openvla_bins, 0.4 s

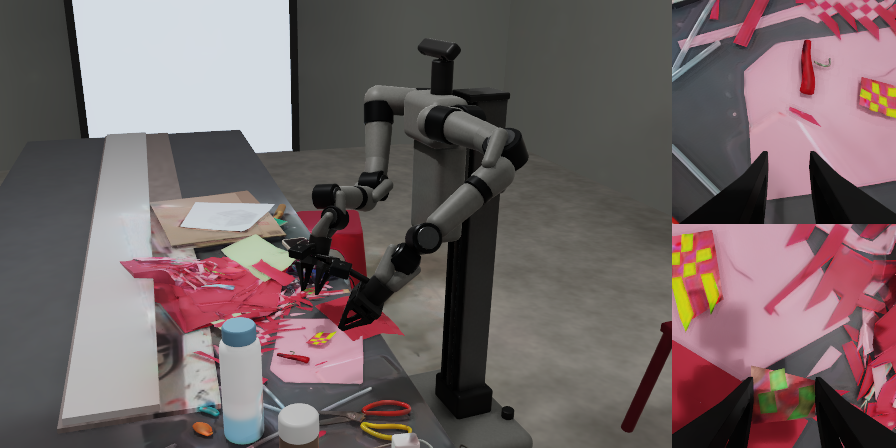R -64 163 1756, -20 98 0, -86 -17 48, 38. L 19 212 1494, -63 68 37, 17 -34 92, 26. Camera 841, 0 -94 -34

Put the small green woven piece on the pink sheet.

132 154 119 127 119 127 100 128 128 128 128 128 128 79
